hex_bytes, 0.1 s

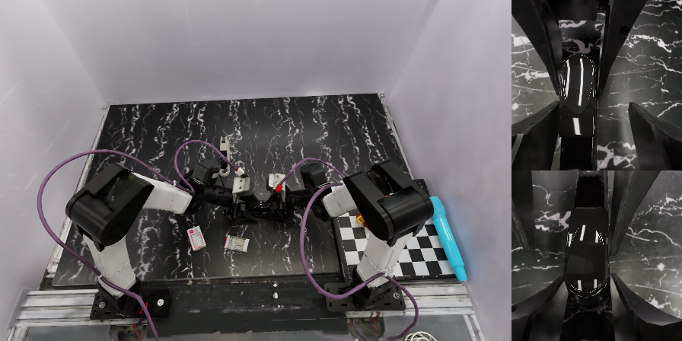R 14 815 385, -92 38 6, 7 2 100, 36. L -18 792 373, 93 35 -9, -7 -7 -100, 62. Camera 835, -2 84 55, 100 2 0

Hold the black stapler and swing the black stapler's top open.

800800800800800800FFF8068048217FA7FA7FE542
